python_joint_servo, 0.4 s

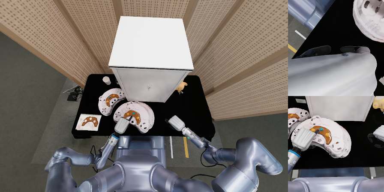R joints 35 -63 -19 -101 -94 68 -16, 271 -249 141, -12 23 -97, 78 63 6, 21, tips 6 101 107, -7 123 137, -14 88 86, -30 82 72, -47 87 66. L joints -19 -103 7 -103 87 82 57, 295 84 154, 29 -38 -88, 86 -31 41, 66, tips -14 98 126, -8 151 141, 8 84 88, 24 83 75, 41 91 65. Camera 222 -24 901, 37 -1 -93, 0 -100 2
right.servo_j([0.608, -1.107, -0.336, -1.761, -1.649, 1.189, -0.272])
right.gripper.move(0.021)
right.move_thumb(0.006, 0.101, 0.107)
right.move_index(-0.007, 0.123, 0.137)
right.move_middle(-0.014, 0.088, 0.086)
right.move_ring(-0.030, 0.082, 0.072)
right.move_little(-0.047, 0.087, 0.066)
left.servo_j([-0.331, -1.792, 0.121, -1.802, 1.512, 1.429, 1.000])
left.gripper.move(0.066)
left.move_thumb(-0.014, 0.098, 0.126)
left.move_index(-0.008, 0.151, 0.141)
left.move_middle(0.008, 0.084, 0.088)
left.move_ring(0.024, 0.083, 0.075)
left.move_little(0.041, 0.091, 0.065)

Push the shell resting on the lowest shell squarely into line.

right.gripper.move(0.020)
right.move_little(-0.047, 0.087, 0.067)
left.servo_j([-0.374, -1.887, 0.064, -1.743, 1.457, 1.391, 1.025])
left.gripper.move(0.023)
left.move_thumb(-0.014, 0.097, 0.127)
left.move_index(-0.008, 0.150, 0.141)
